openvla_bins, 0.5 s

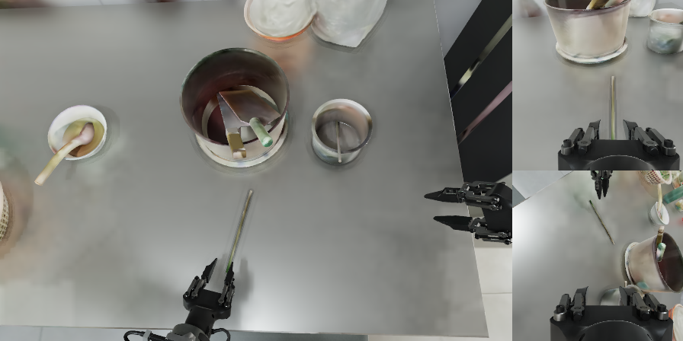R 299 62 641, -60 -1 80, -48 -80 -37, 49. L -68 195 802, 23 -54 81, 97 19 -15, 35. Camera 878, -7 -32 -94

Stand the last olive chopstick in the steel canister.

128 128 128 128 128 128 139 130 131 139 136 132 133 98
